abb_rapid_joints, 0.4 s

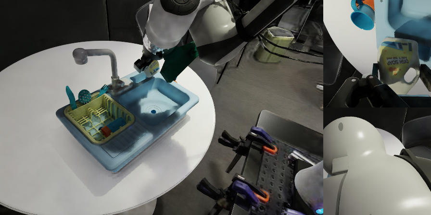R joints 15 16 -20 -128 -69 159 69, 621 -79 173, 43 -44 -79, 23 90 -37, 61. Camera 319 436 547, 29 -65 -70, -86 -49 10
MoveAbsJ [15.1,15.7,-20.0,-127.9,-69.3,159.2,68.9], vmax, fine, tool0;
g_MoveTo 61.1;

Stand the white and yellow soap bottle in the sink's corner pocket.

MoveAbsJ [13.1,18.7,-22.6,-123.5,-118.5,172.2,119.4], vmax, fine, tool0;
g_MoveTo 20.7;
